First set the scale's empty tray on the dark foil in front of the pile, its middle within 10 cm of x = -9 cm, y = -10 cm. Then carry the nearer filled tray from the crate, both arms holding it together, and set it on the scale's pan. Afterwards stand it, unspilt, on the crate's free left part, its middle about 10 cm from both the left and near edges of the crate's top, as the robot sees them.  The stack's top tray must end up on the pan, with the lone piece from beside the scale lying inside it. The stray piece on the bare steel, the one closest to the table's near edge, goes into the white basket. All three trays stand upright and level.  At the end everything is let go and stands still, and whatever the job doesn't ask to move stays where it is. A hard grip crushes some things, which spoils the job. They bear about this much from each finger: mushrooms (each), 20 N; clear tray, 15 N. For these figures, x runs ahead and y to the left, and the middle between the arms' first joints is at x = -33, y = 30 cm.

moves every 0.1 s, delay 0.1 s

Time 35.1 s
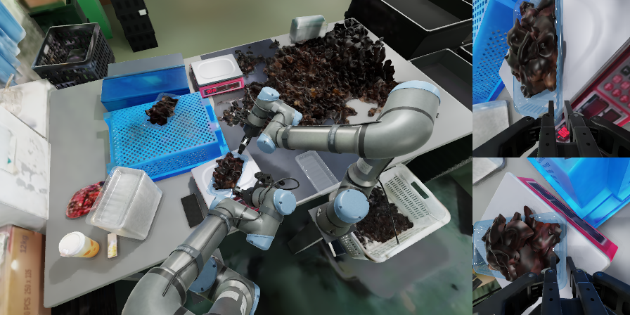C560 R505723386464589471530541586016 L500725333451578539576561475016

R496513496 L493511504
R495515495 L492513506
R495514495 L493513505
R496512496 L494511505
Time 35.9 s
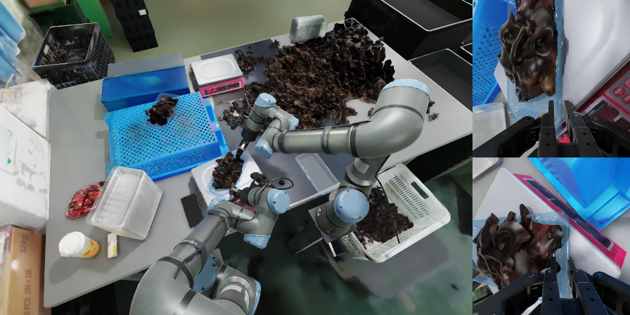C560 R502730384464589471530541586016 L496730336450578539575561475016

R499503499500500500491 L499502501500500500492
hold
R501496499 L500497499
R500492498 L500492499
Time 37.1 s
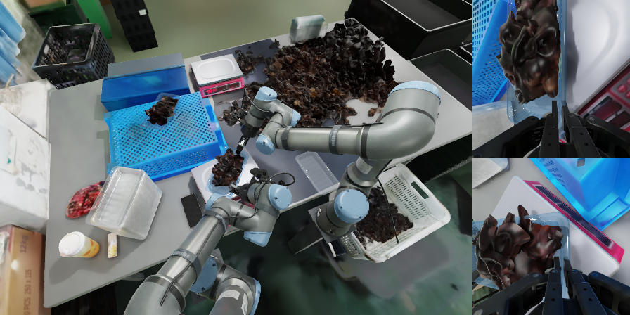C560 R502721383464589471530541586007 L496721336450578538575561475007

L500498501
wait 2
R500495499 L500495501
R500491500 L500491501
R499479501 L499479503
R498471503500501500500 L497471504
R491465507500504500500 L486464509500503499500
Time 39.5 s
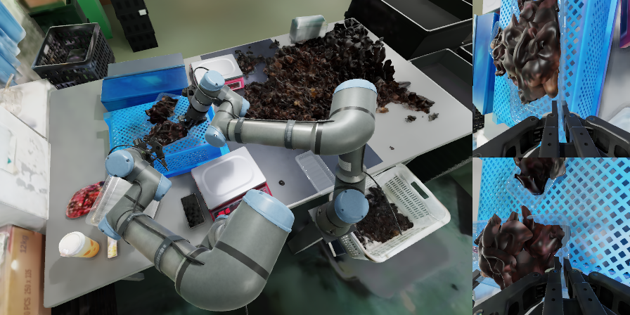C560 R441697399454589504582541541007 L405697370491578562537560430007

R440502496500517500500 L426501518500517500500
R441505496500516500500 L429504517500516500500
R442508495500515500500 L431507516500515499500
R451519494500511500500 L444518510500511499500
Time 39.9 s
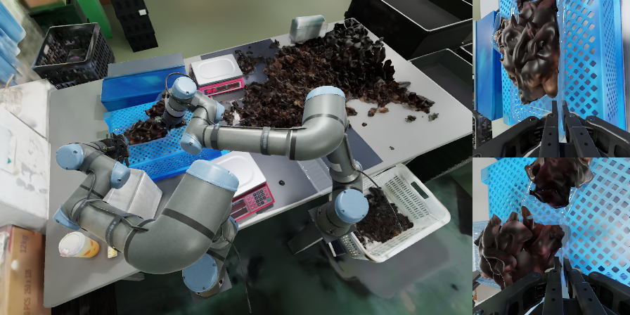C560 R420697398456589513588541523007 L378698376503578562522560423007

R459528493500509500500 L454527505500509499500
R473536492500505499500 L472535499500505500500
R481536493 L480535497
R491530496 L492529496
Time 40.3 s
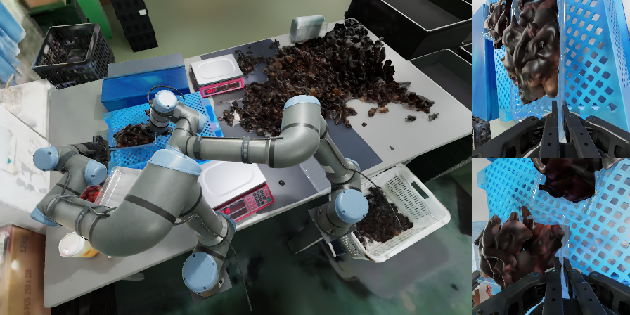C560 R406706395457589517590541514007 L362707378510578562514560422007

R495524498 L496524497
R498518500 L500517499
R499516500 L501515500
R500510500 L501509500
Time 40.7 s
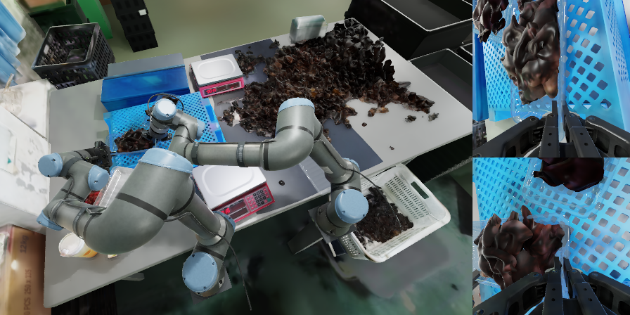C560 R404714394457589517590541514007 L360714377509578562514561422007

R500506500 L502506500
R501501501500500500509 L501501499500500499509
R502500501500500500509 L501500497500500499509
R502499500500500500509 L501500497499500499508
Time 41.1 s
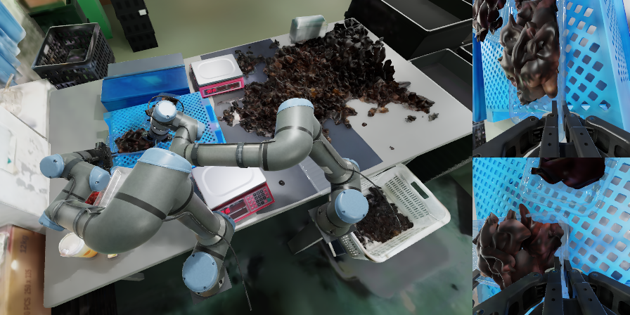C560 R404715393457589517590541515011 L361716377510578562514560422012

R501499501
hold
hold
hold
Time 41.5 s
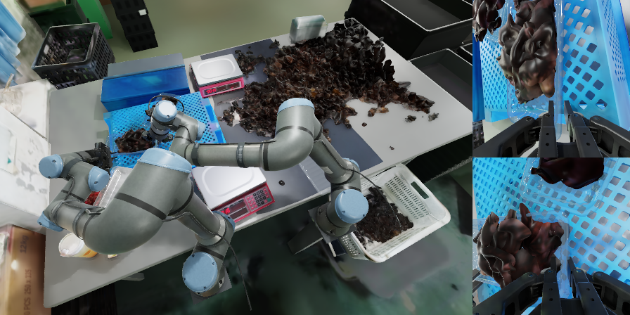C560 R404715393457589517590541515016 L361716376510578561514560421016

hold
R504494500 L500493497
R507488498 L499487494
R513475495 L497475489
R517467493 L496469486
R528466494 L502460481
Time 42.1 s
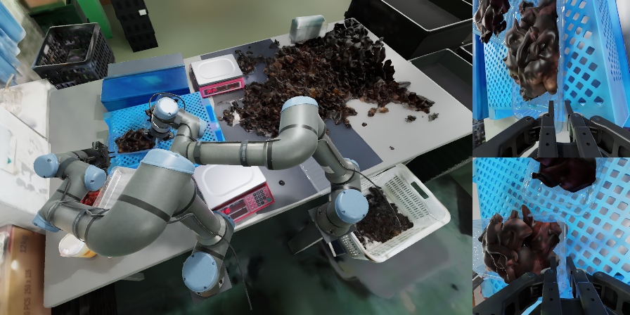C560 R407710393457589517590541515016 L360710374510578561514560421016

R537472496 L509457478
R557480499 L515456474499498500510
R569484501 L516457472498496499510
R580486503 L512468468493488496509
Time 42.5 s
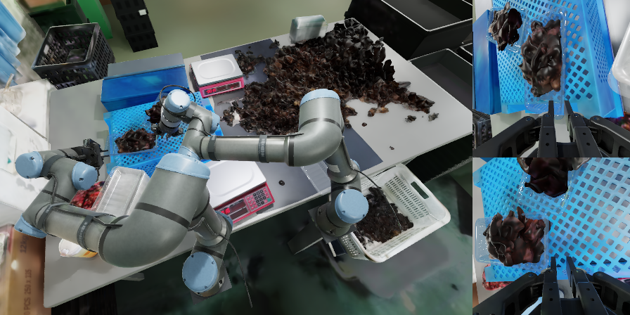C560 R423700391457589517590540514016 L364695366510579561515559421021

R579486503 L508479466489481494500
R581486503 L504491464485473492500
R580487502 L504497463483470491500
R581491498500499499500 L503501462482468489500
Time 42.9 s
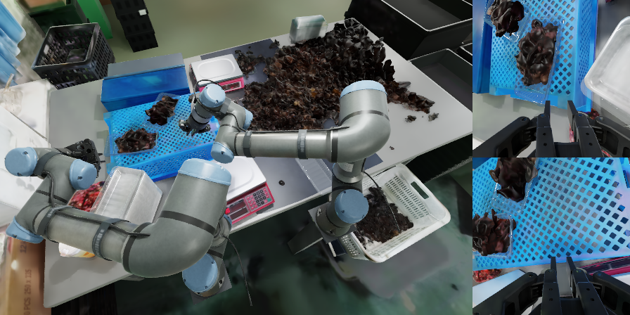C560 R452695393457589517590540514016 L367687353502586550540546420025

R581495495499499497500 L504500463482469489500
R581503488499497495526 L503498464482469490500
R580509485498496493526 L503498464482469490500
R577518477498494491525 L503498464482469490500
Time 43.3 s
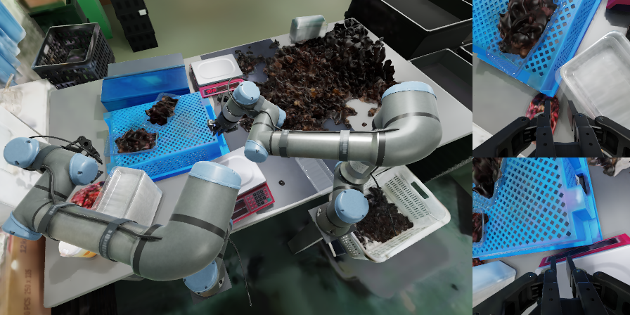C560 R482694390461591516592537516022 L368687340499596529574521436025

R575522474497494489513 L503498463482469490500
R572526469497493488500 L503500465482470491500
R571527468497492488500 L503500466483472491500
R570529467497492488500 L502500475488480493500
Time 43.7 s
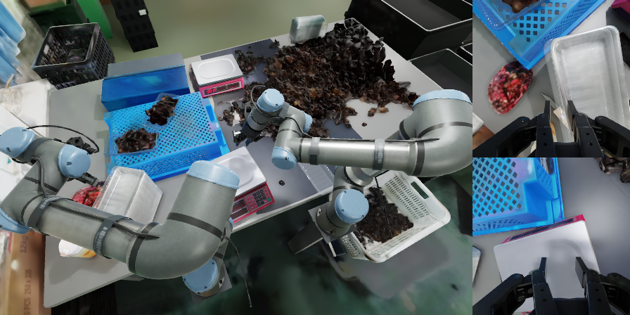C560 R509702381473596510594525523041 L370686327503600507594499467025

R570529468496492487500 L501500483492486495500
R570529468496493487500 L500501492497494498500
R570529468497492487500 L500501496499497499500
R565536471497493489500
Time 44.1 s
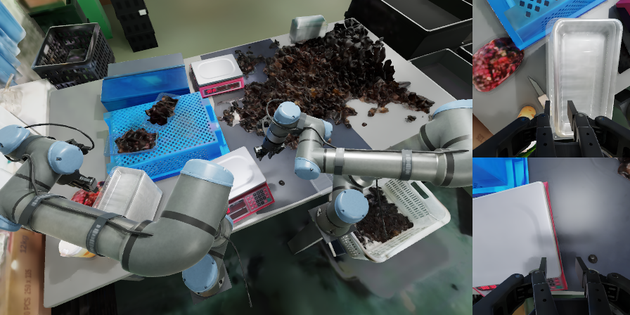C560 R535713369488599503594510531041 L371686321509600499598491483025

R560542476498494490500
R547551484498496494500
R537555489499497496500
R525556496
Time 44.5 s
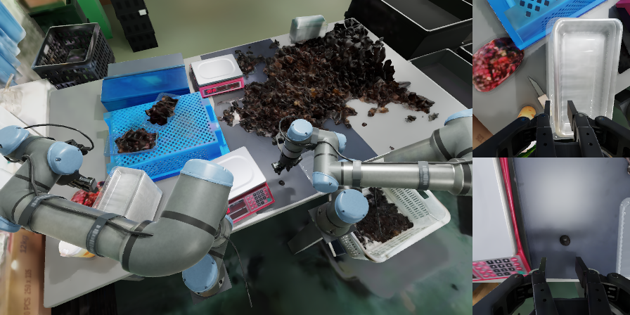C560 R555729361499600500593501538041 L370686321509600499598491483025

R520554499
R512541501
R509529500
R504512500
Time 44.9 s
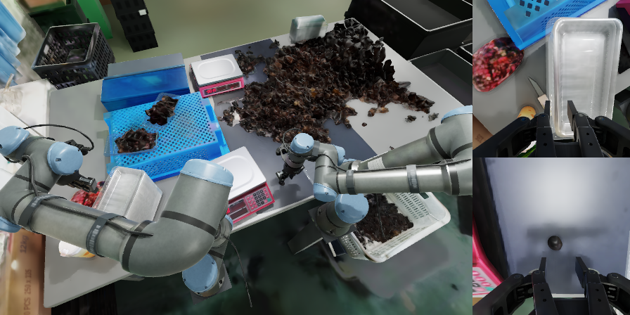C560 R562746361500600500592500538041 L371686321509600499598491483025

R502505500
hold
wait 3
L498501502499500497500
L496503503498500493500
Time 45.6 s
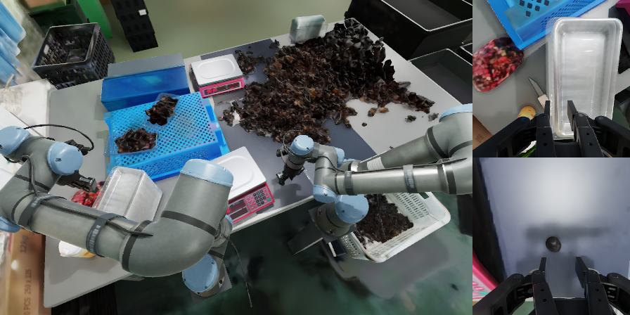C560 R562748361500600500592500538041 L371686321509600499598491483025

L491506506497500484500
L488509508496500478500
L484511510496500473500
L483512510495500472500
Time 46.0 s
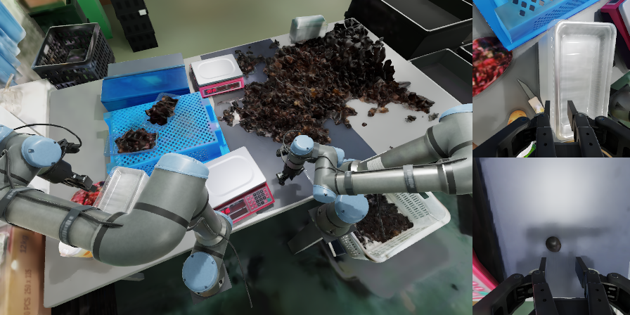C560 R562748361500600500592500538041 L368689323530595495594470484025

L485512509496500474500
L488511508496500478500
L502516503498500486500
L512521500498500492500
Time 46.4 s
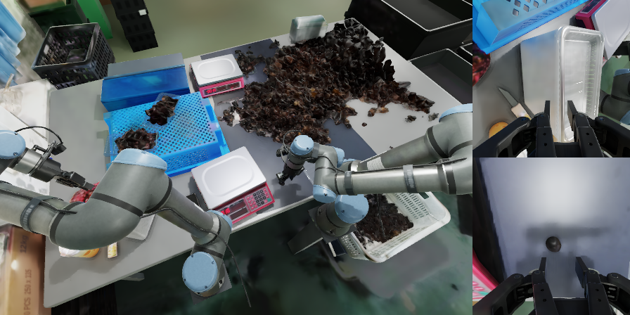C560 R562748361500600500592500538041 L363693326557582490580442486025

L520524497
L518520498
L515516498
L512513499
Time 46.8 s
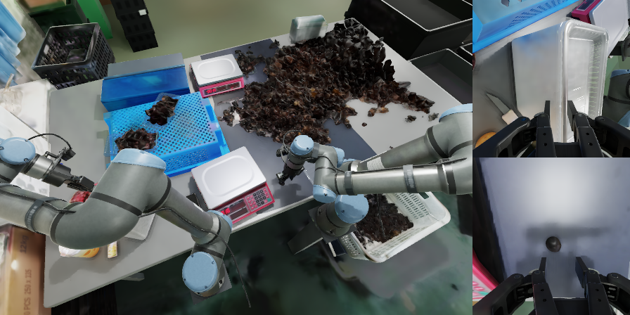C560 R562748361500600500592500538041 L369701325561578490577438487025

L506507499
L503502500
L501500500500500500482
L502502500500500500482
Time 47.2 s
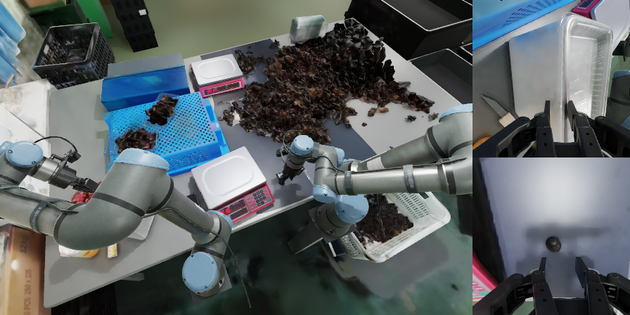C560 R562748361500600500592500538041 L371704325561578490577438487025

L502502500500500500483
hold
L500495500
L500491500
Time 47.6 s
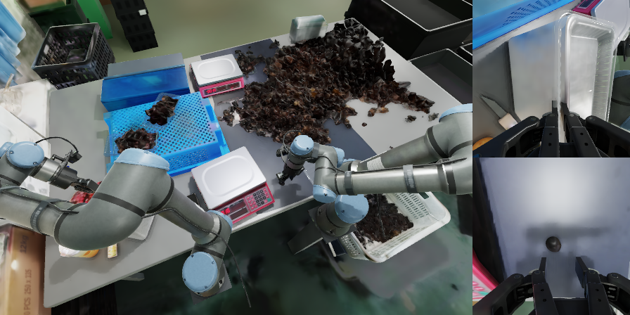C560 R562748361500600500592500538041 L372704324561578490577438487007

L500480501
L500473501
L499475501
L499482500
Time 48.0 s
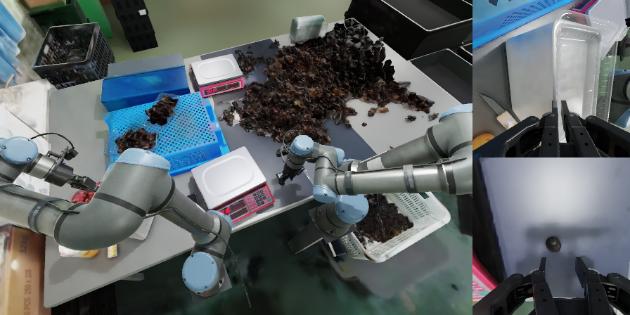C560 R562748361500600500592500538041 L372697325561578490577438487007

L499492500
L500496500
hold
hold
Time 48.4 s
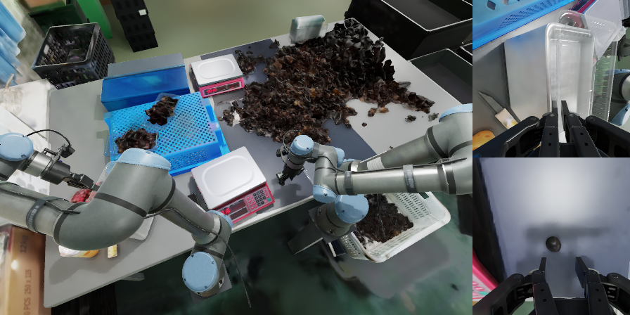C560 R562748361500600500592500538041 L372694325561578490577438487007

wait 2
R500501500500498500500 L506499502
R499501500500495500500 L512499503
R498502501500491500500 L528499507
R498503501500489500500 L540499510
R498503501500487500500 L558499515
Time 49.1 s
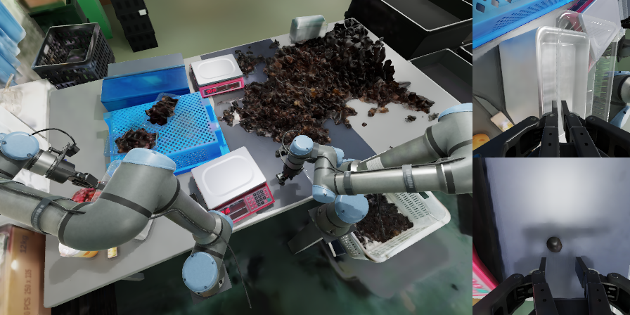C560 R562749361500600500589500545041 L378694326561578490577438487007

R497503501500487500500 L566499518
R498503501500487500500 L574499519
R497503501500487500500 L574498520
R497502501500487500500 L575501519500498501500
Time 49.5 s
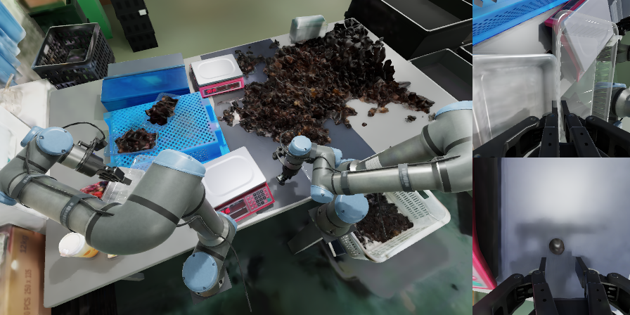C560 R561750361500600500581500559041 L402693332561578490577438487007

R497503501500487500500 L574504520500496501500
R498502501500489500500 L573513519500490502500
R498502501500492500500 L571519520500485502500
R500501501500496500500 L570526519499480503500
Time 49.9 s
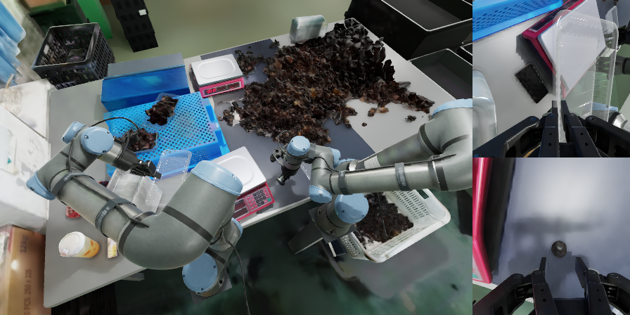C560 R560751361500600500571500571041 L429696340560580494579439493007

L569529519499478503500
L568532518499476504500
L567532518500476504500
L566532518499477503500
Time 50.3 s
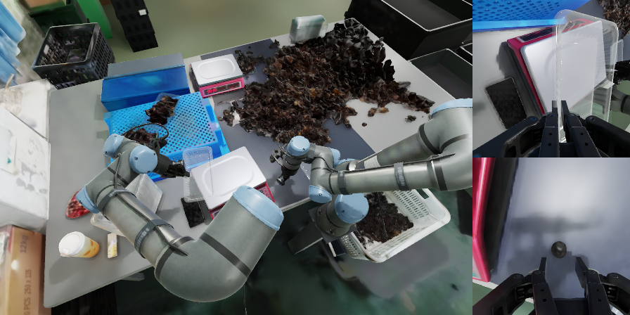C560 R560751362500600500569500572041 L454707347556582510581443517007

L565532518499478503500
L553535514499483502500
L541536510500487502500
L523534506500494501500
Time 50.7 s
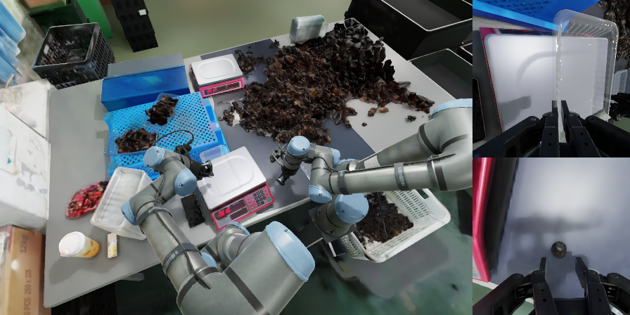C560 R560751362500600500569500572041 L475719353548585523576447537007

L514530503
L504523501
L502518500
L500509500
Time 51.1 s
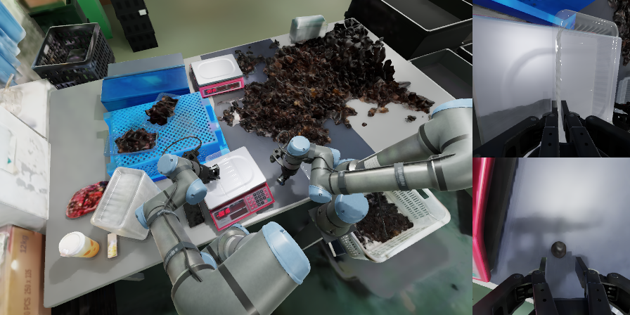C560 R560751362500600500569500572041 L480729354546585525575447540007

L501504500
L500499499500500499509
L499498499500500499509
L498498499500500500508
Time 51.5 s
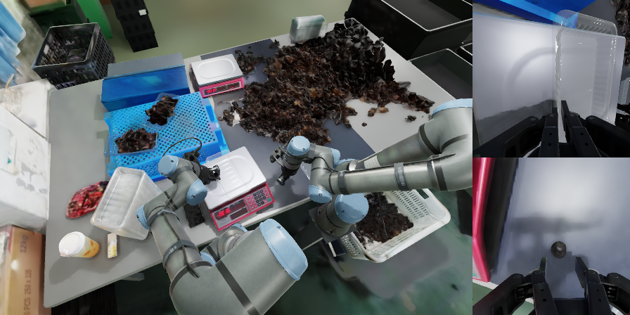C560 R560751362500600500569500572041 L480730354547585525575447540012

L498499500
hold
hold
hold
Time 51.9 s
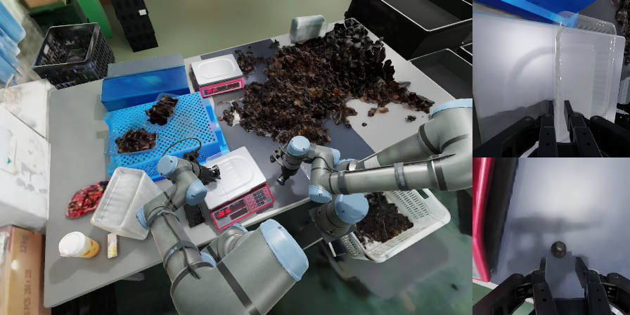C560 R560751362500600500569500572041 L480730354547585525575447540016

hold
R498504501 L496493499
R497509502500502500500 L493488497
R497515503 L487476493
R497518503500503500500 L483469490
R498517502 L476462488499500501500
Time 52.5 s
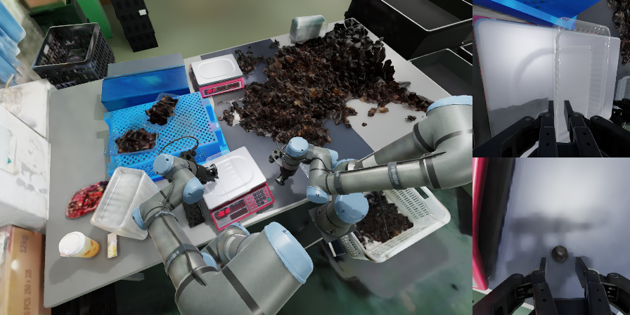C560 R559754362500600500570500571041 L477724352547585525575447540016

R499514501 L473462486498500502500
R500510500 L465456482497500506500
R500509500 L459450478496500508500
R500506500 L453446475496500510500
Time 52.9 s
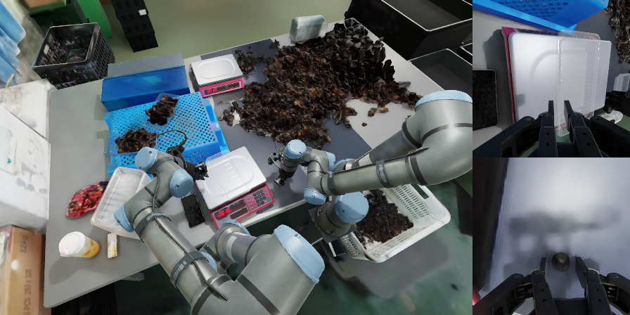C560 R559759363500600500571500570041 L466709346543587522577451541016

R500503500 L453446475495500509500
R500501500500501500480 L453446475495500509500
R500500500500501500480 L453445475495500509500
R500500500500500500481 L457451477496500509500
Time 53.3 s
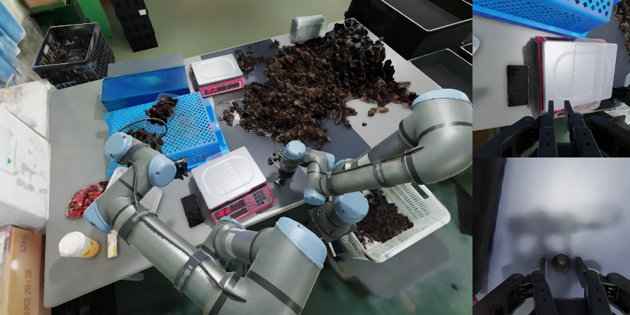C560 R559760363500600500571500570034 L449689337532593517582464544016

R500500500500500499495 L461456479496500508500
L473470486497500505500
L481480490498500503500
R500496500 L493492496
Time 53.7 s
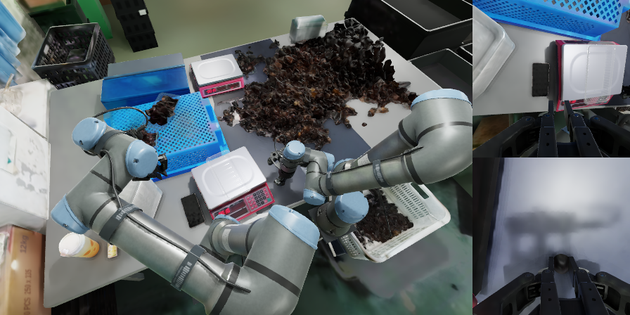C560 R559760363500600500572500570021 L436674330523596513585474545016

R500491500 L497497498
R500481500
R499474500
R499476500
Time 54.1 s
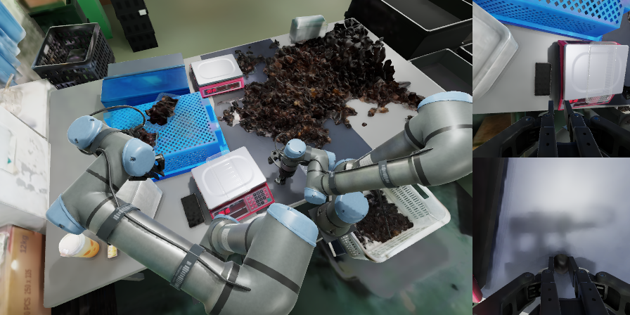C560 R559756363500600500572500570021 L435673330523597513585474546016

R499482500
R500492500
R499496500
hold
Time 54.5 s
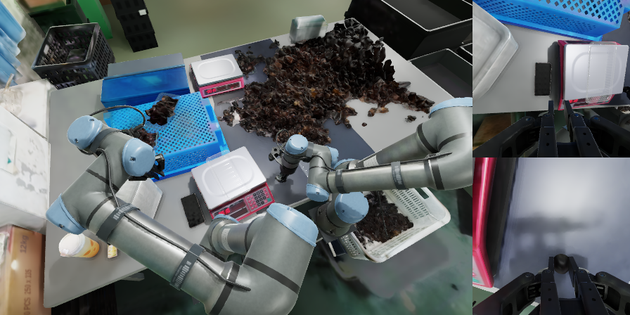C560 R559750363500600500572500570021 L435673330523597513585474546016

hold
R498493500
R497486500
R493468499
R490455499
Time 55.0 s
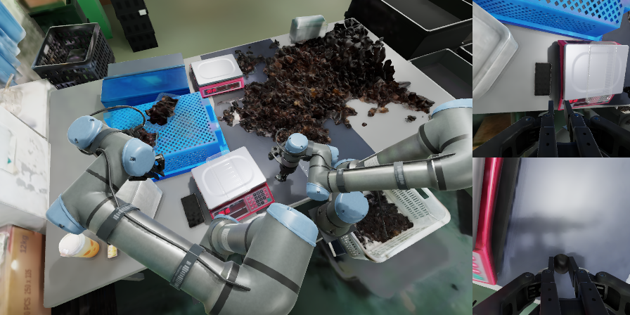C560 R558747363500600500572500570021 L435673330523597512585474546016

R481440499
R476435499500502500500
R459440498500505500500
R448450498500508500500
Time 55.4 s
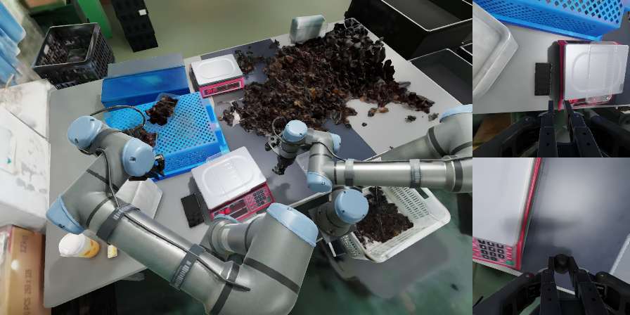C560 R549723362500600500573500568021 L435673330523597512585474546016

R434471498500511500500
R430484499500513500500
R425496499500515500500
R425497499500515500500
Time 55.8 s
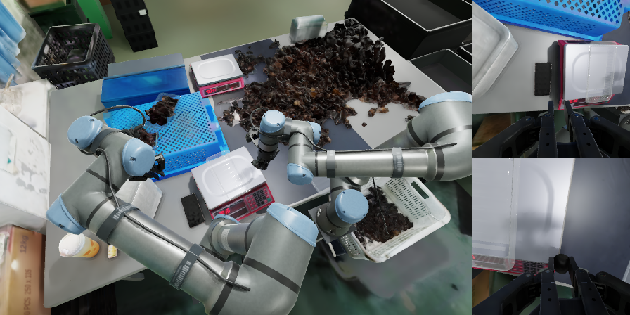C560 R527715362500600500582500558021 L435673330523597512585474546016

R426501498500514500500
R428504498500513500500
R442519498500510500500
R456531497500508500500
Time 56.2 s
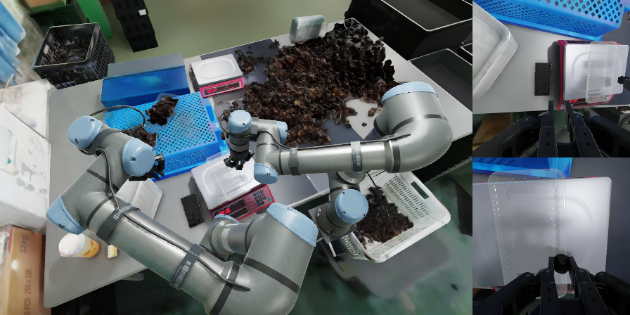C560 R501716361500600500590500543021 L435673330523597512585474546016

R477537497500504500500
R487534498
R497527499
R499521499
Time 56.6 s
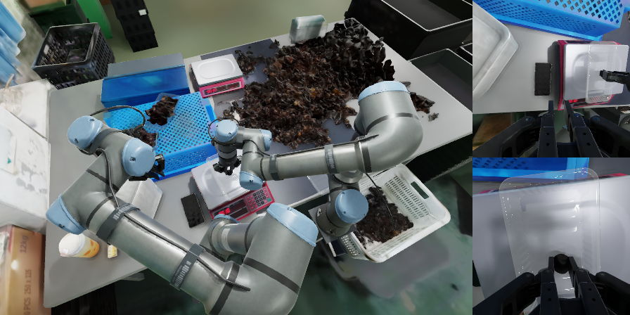C560 R491728360499600500592501538021 L435673330523597512585474546016

R500510499
R500505500
R500501500500500499520
R500501500500500499520
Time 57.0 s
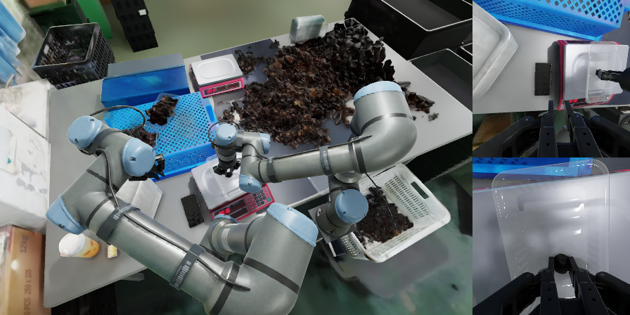C560 R491732360500600500592500538021 L435673330523597512585474546016

R501500500500500500520
R501501500500500500508
hold
hold
